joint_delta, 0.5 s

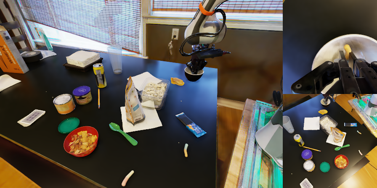R joints -25 24 -12 -131 13 154 -9, 407 -324 40, -1 1 -100, 63 78 1, 10. Camera 213 501 479, 48 -65 -59, -82 -58 -3

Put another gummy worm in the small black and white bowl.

R494509504509500502499514
